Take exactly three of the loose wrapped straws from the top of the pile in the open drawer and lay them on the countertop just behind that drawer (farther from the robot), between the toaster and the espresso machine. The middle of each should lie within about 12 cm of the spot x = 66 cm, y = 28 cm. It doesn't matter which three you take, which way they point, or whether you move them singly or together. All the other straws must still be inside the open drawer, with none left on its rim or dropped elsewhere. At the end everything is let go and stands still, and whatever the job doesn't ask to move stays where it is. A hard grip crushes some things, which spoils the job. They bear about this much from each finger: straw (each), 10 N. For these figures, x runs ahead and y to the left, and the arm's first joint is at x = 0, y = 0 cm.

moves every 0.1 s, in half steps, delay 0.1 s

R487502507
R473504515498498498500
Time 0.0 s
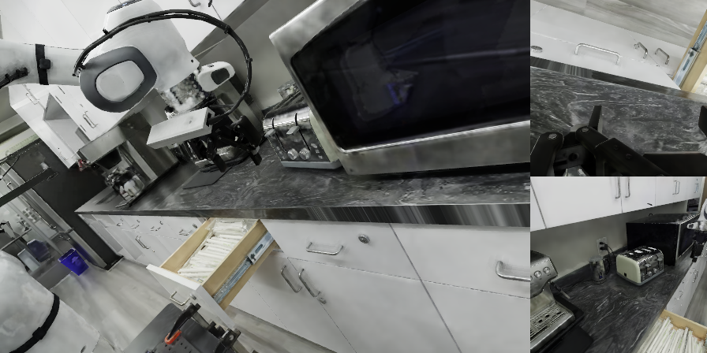C518 R463547408494597524412484545087e365437348

R436510539496494498500
R403512558491490495500
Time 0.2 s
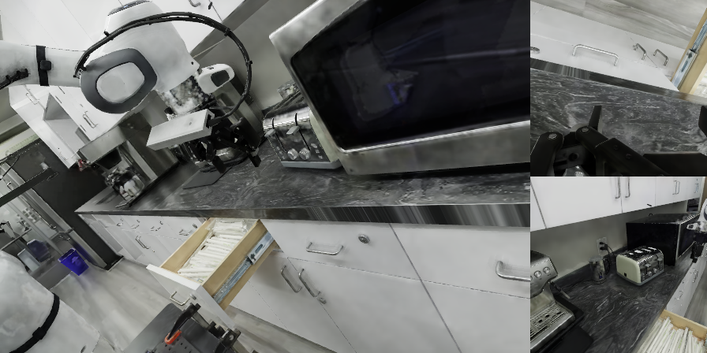C518 R461548409493597523412483545087e365437348

R369514576491486493500
R348514584491486489500
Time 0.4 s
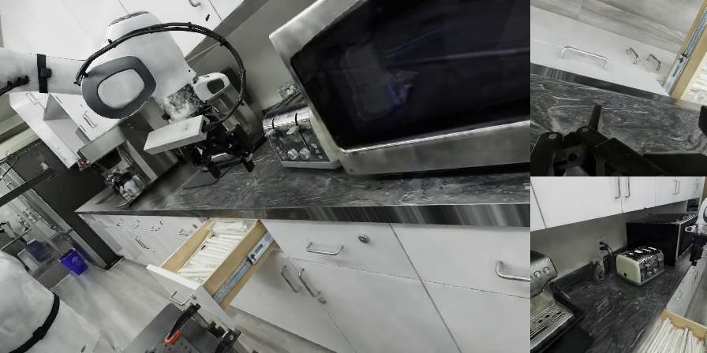C518 R452550415492598519410485541087e362437348

R338514585491484489500
R335514583491484489500
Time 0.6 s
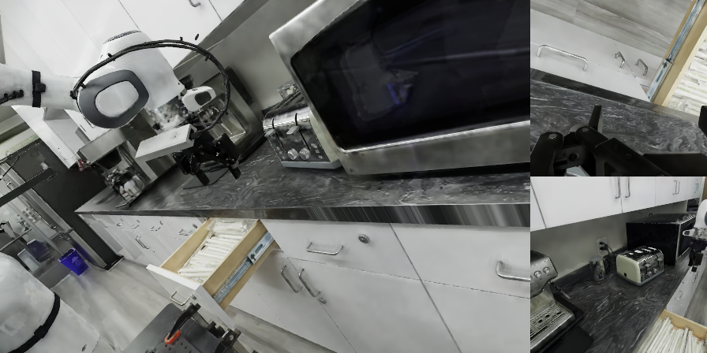C518 R443552421492598516409486539087e360437347

R339516581491484489500
R343516580491486487500
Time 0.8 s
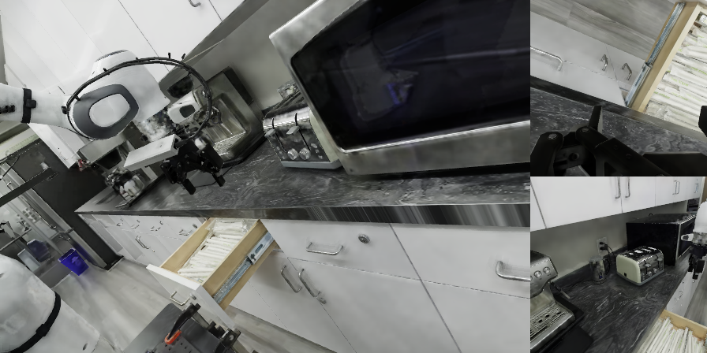C518 R430554428492599513407488534087e356437345

R347518580491486487500
R347520582491486489500
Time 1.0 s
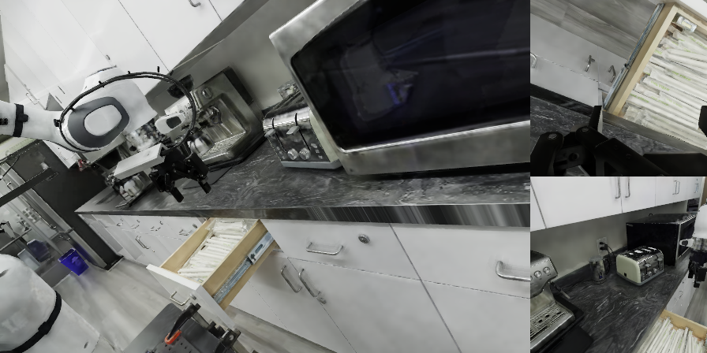C518 R414556436494599508405492530087e354437345

R349520582491486489500
R354520583491486491500
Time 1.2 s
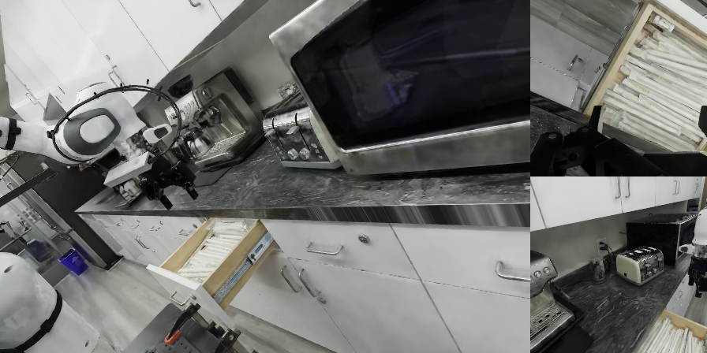C518 R405557441495600506404494527087e353437346

R371522579491486491500
R389522576493488493500
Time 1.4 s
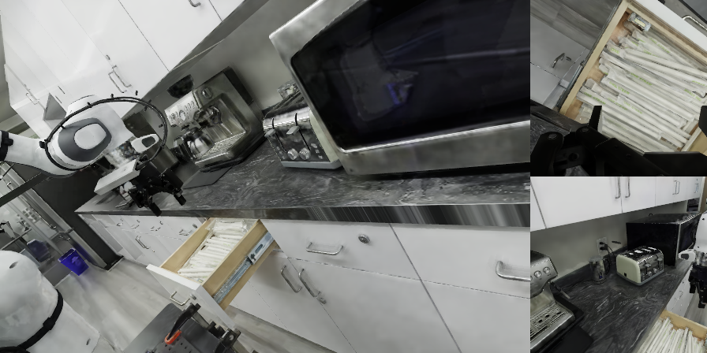C518 R392558446497600503403497523087e352437347

R424516564495492494500
R451512551496496496500
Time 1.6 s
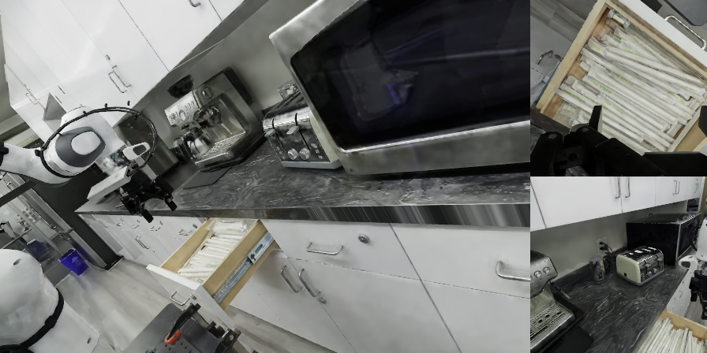C518 R383560451499600501402499519087e352437350

R480506536
R496502524
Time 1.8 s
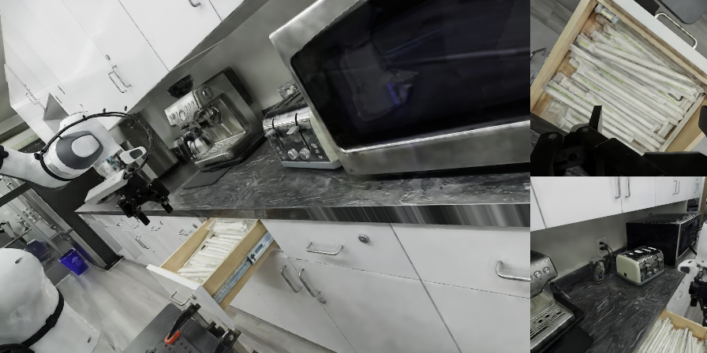C518 R379561453499600500402499518087e353436353

R504500518
R503498514
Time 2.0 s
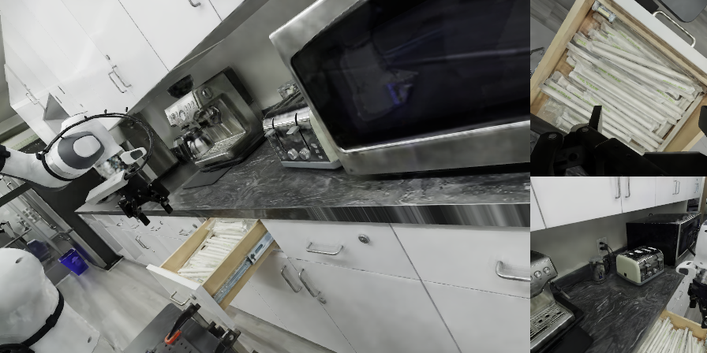C518 R378561454499600499402499518087e353436354

R505496514
R505496512
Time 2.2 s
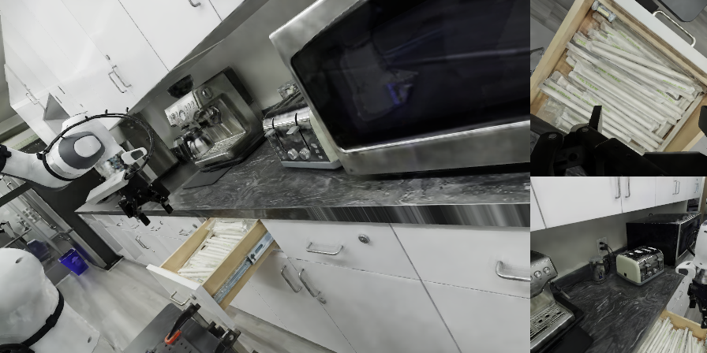C518 R378562455499600499402499518087e353436354

R503496512
R501498508
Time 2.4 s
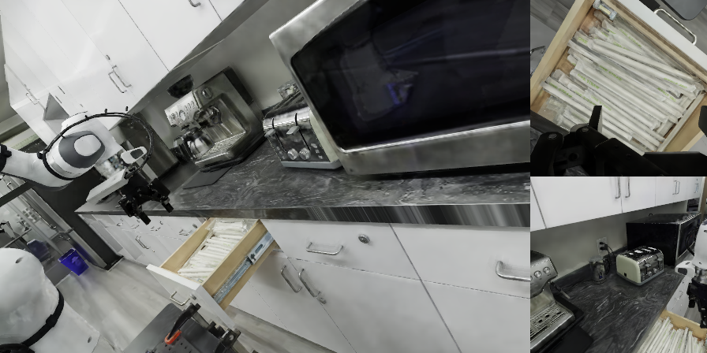C518 R379561455500600500402500518087e353436355

R500500504
hold
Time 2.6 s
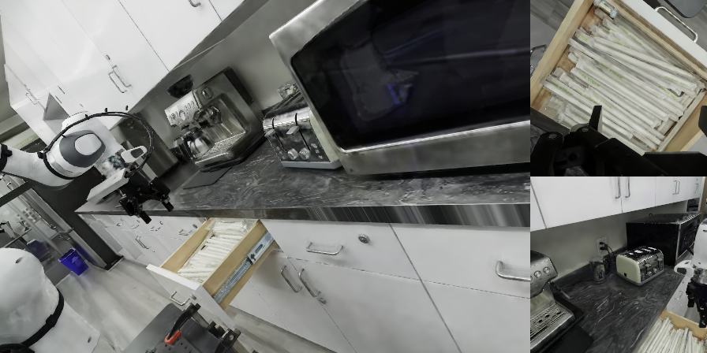C518 R379561456500600500402500518087e354436355

hold
hold
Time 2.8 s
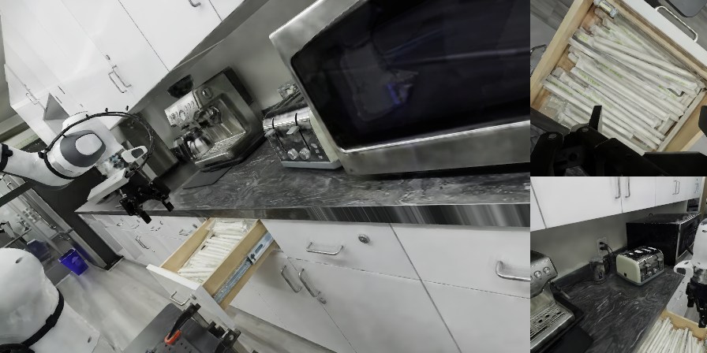C518 R379561456500600499402500518087e354436356

hold
hold
R502514504500488500460
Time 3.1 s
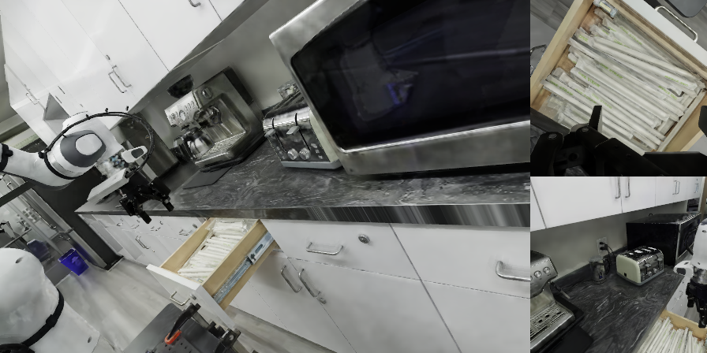C518 R379561456500600499402500518087e354436356

R505528508500476500460
R514564521500448502460
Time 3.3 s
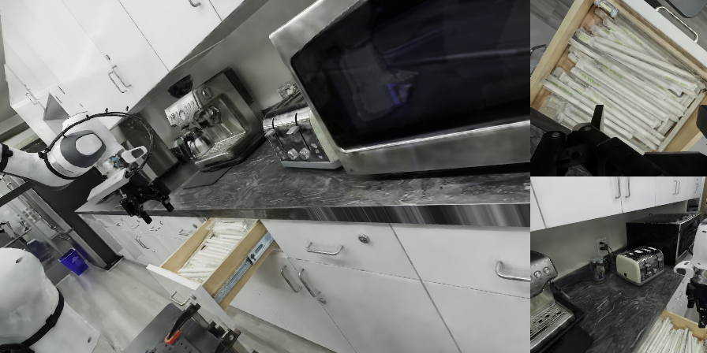C518 R379562456501600499401501516079e354436356

R523598532500424502460
R532624539500408502460
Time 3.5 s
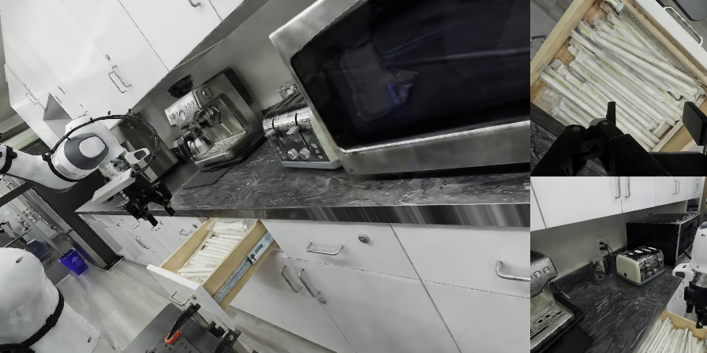C518 R379565458501600500400501504059e356437359

R534638543498400502466
R537642547498396502476
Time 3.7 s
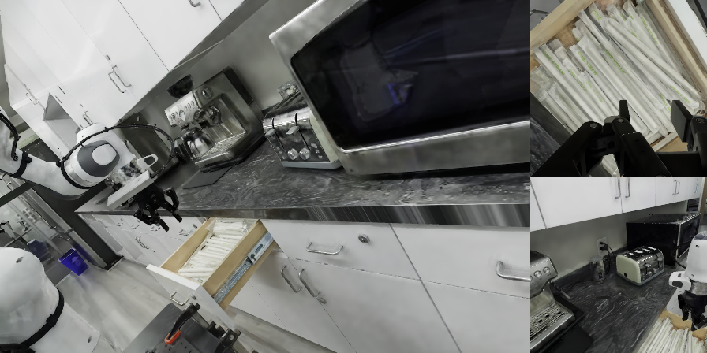C518 R381573460502600500402502481039e359437367

R537640551498394502486
R533636545498414504500
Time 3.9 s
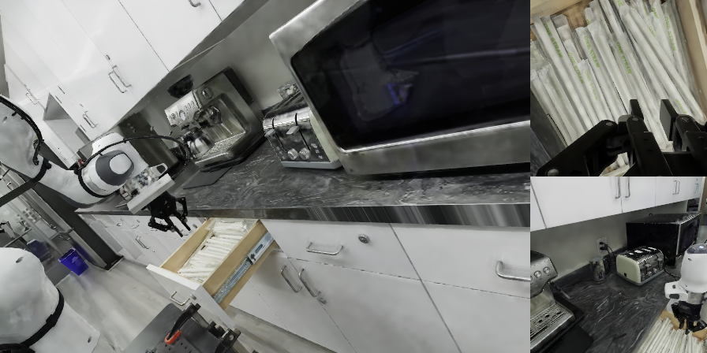C518 R383583462502600500410501456022e364440377

R530632537500434502500
R525606528500460502500
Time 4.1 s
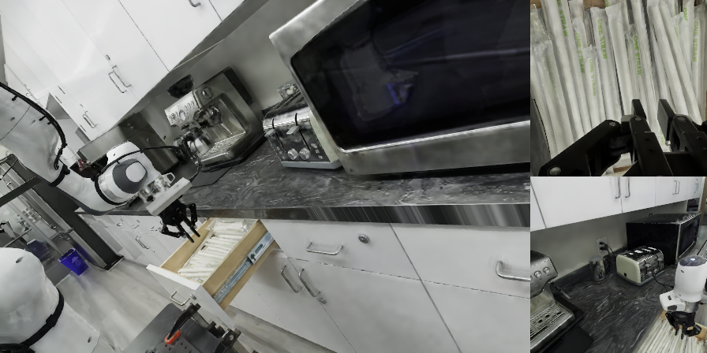C518 R384593465501600499422500437019e369444386

R520580518500478502500
R517544512502488502500
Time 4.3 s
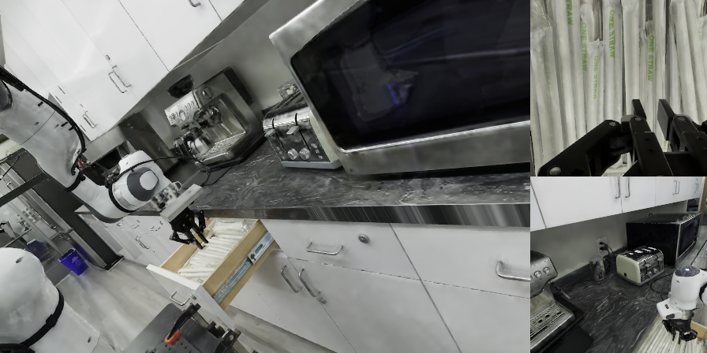C518 R385602466500600499428499430019e372448394

R517518510502494500500
R517502506504494500500
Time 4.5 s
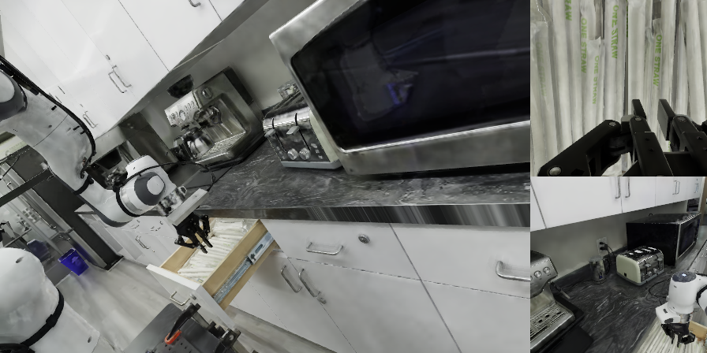C518 R385606467499600498430499429019e374451397

R517496504
R514494503
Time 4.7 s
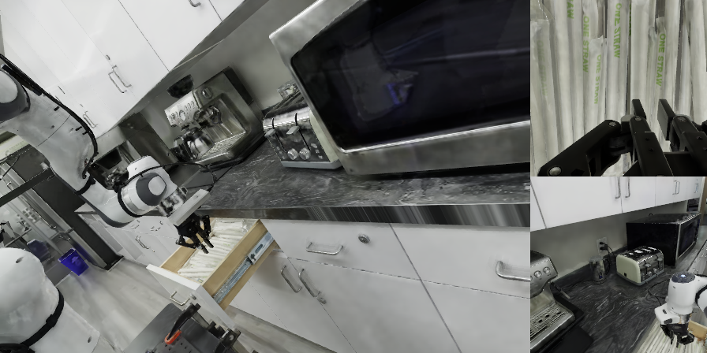C518 R385606468499600499430499428019e374451398

R514496501
R512496499
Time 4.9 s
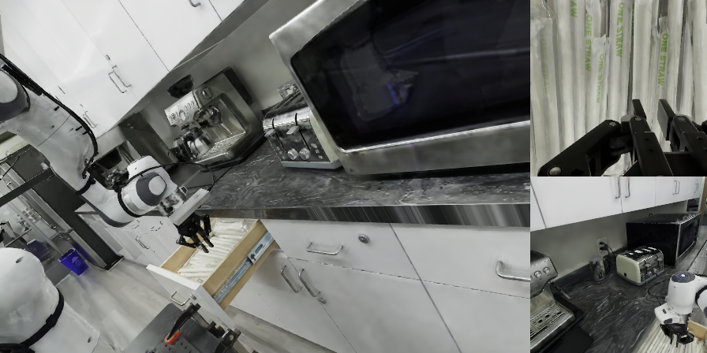C518 R386606468500600499431499428019e375451398

R510496497
R504496498
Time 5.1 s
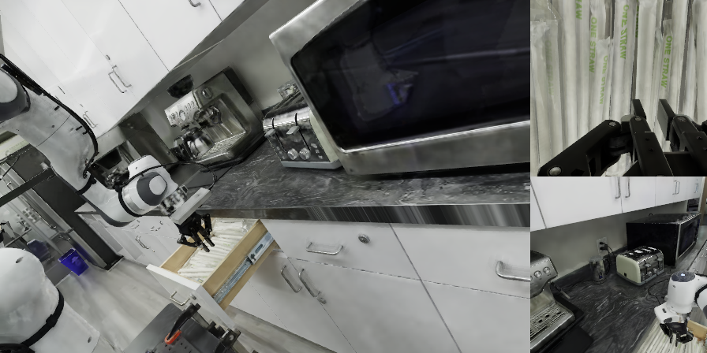C518 R387606468500600500432500427019e375451398

R500498498
R498498498
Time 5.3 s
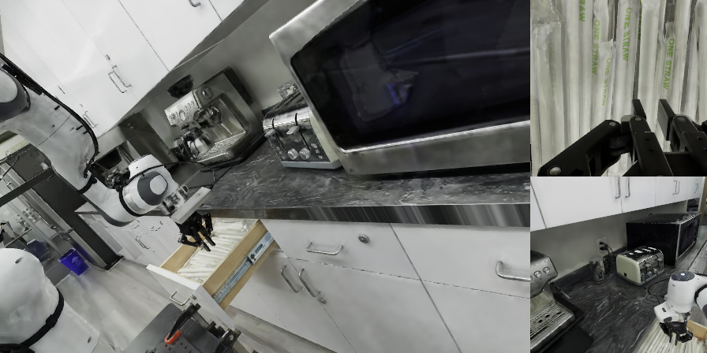C518 R388606468500600500432500427019e375451398

R498498496
R498498496
R498498496
R498498496
R498498496
R498498496
R498498498
R498496498
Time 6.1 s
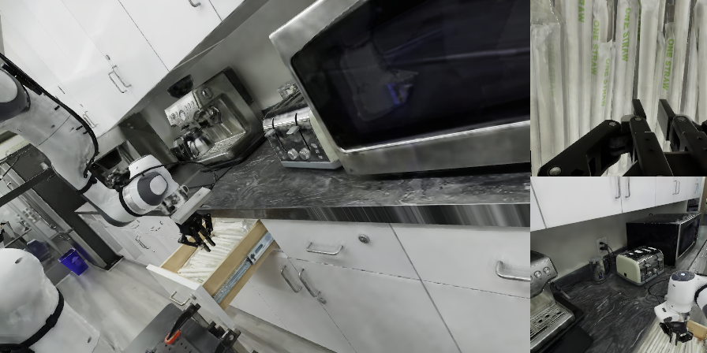C518 R388606468500600500432500427019e375451398

R498496500
R498496500
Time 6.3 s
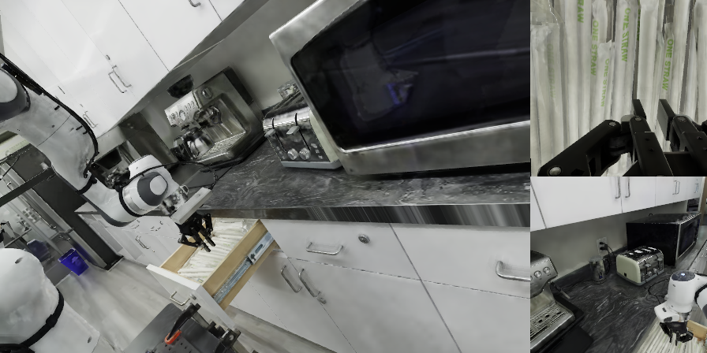C518 R388606468500600500432500427019e375451398

hold
hold
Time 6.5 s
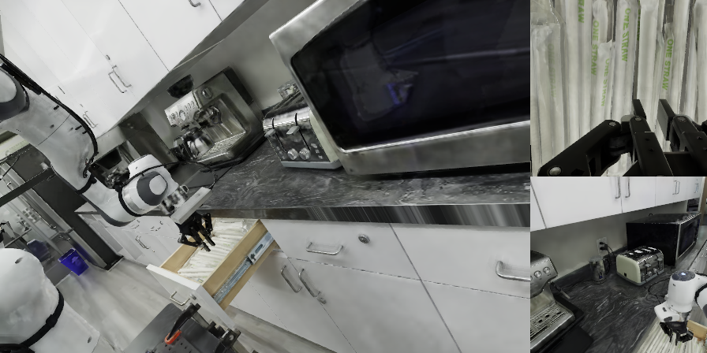C518 R388606468500600500432500427019e375451397

hold
hold
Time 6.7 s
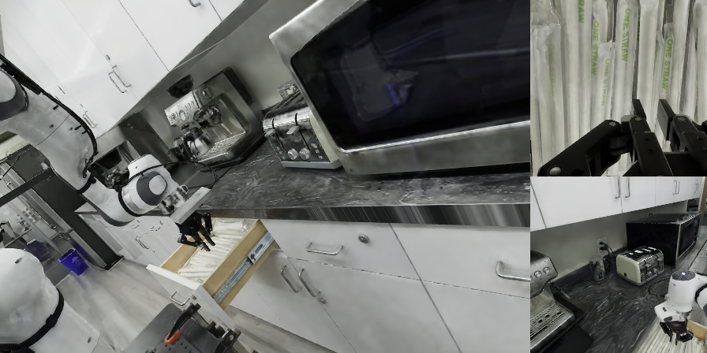C518 R388605468500600500432500427019e375450397

hold
R498516500
R498528500
R498538502498502500500
R500538504
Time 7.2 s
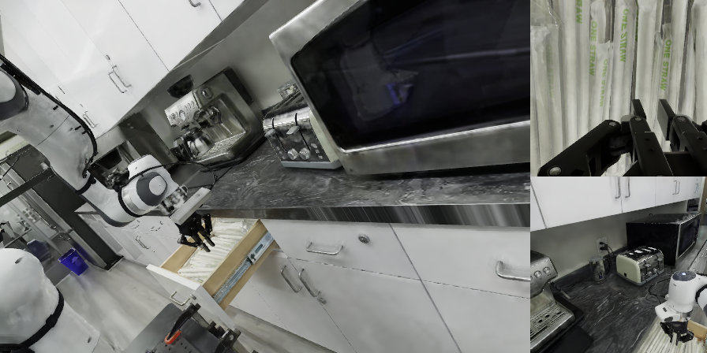C518 R387606467500600500432500427019e375451397

R503540506
R505540510
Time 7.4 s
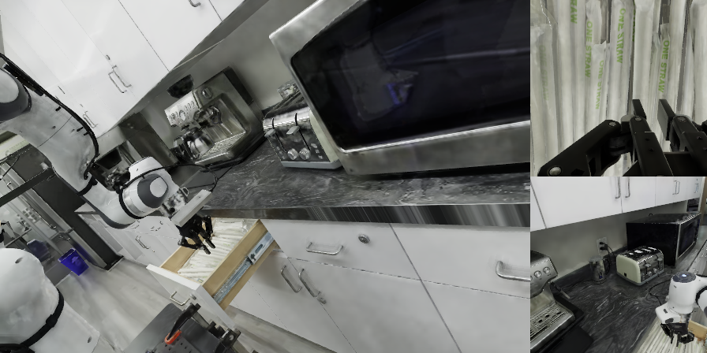C518 R387608467499600500432499427019e375451398

R507540511
R507538513
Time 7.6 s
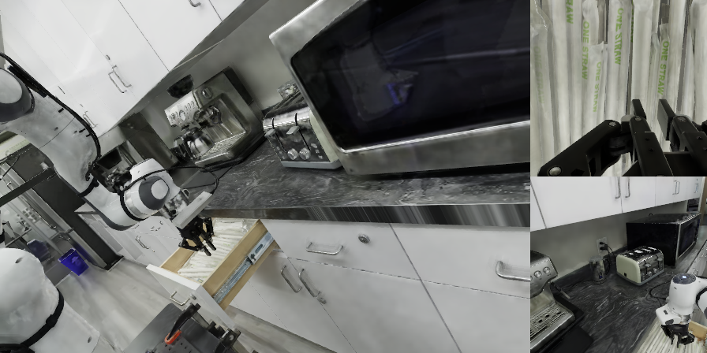C518 R386609466499600500432499427019e376452399

R507538513
R508538515
